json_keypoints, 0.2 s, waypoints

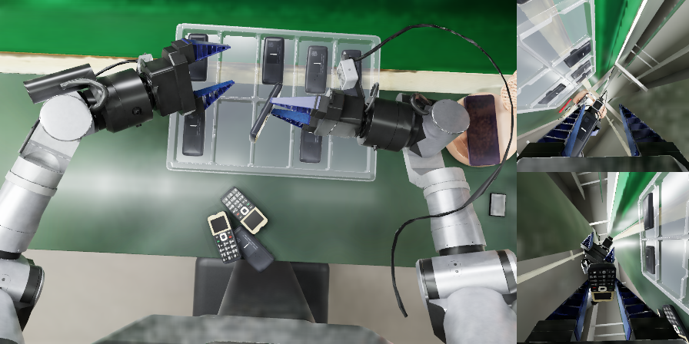R 372 -16 186, 19 98 2, -14 5 -99, 47. L 442 74 179, 48 -80 -37, 69 9 72, 67. Camera 218 5 854, 5 0 -100, 5 -100 0
{"right": {"points": [348.8, -133.4, 183.5, 377.0, -17.4, 219.1, 367.4, -14.0, 153.0]}, "left": {"points": [384.4, 169.0, 222.8, 472.5, 77.4, 210.1, 412.2, 69.6, 147.6]}}

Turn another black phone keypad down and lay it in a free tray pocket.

{"right": {"points": [351.0, -133.6, 184.8, 377.9, -17.3, 212.6, 370.9, -14.6, 162.9]}, "left": {"points": [371.0, 167.9, 216.4, 451.6, 68.8, 215.8, 398.6, 64.9, 146.1]}}
